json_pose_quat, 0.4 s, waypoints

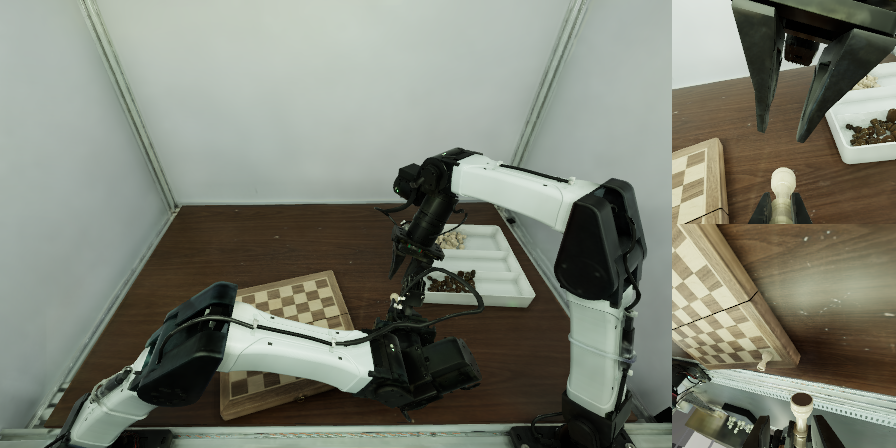R 264 -122 160, -29 40 -87, -23 -91 -34, 28. L 203 -112 143, 97 -8 -21, -11 -98 -14, 13. Camera -177 6 656, 78 0 -63, -1 -100 -1
{"right": {"position": [0.264, -0.122, 0.160], "rotation": [0.193, -0.963, 0.087, 0.169], "gripper": 0.028}, "left": {"position": [0.203, -0.112, 0.143], "rotation": [0.019, -0.774, 0.086, -0.627], "gripper": 0.013}}

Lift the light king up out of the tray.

{"right": {"position": [0.308, -0.164, 0.146], "rotation": [0.168, -0.980, -0.047, 0.093], "gripper": 0.027}, "left": {"position": [0.178, -0.047, 0.160], "rotation": [0.012, -0.861, 0.083, -0.502], "gripper": 0.000}}
